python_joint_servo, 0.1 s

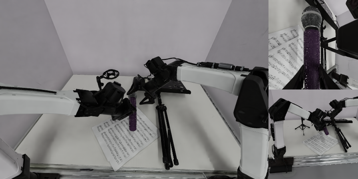R joints 40 118 102 -43 -34 51, 327 1 172, -3 70 -71, 2 72 70, 89. L joints -57 97 64 -10 -3 -67, 266 19 141, 44 -56 -70, 4 -77 64, 37. Camera -88 6 591, 75 0 -66, 2 -100 2
right.servo_j([0.706, 2.059, 1.787, -0.750, -0.586, 0.884])
right.gripper.move(0.089)
left.servo_j([-0.990, 1.690, 1.112, -0.181, -0.058, -1.171])
left.gripper.move(0.037)

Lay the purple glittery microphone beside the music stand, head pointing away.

right.servo_j([0.707, 2.063, 1.777, -0.713, -0.560, 0.890])
left.servo_j([-0.999, 1.673, 1.149, -0.151, -0.084, -1.182])
left.gripper.move(0.000)
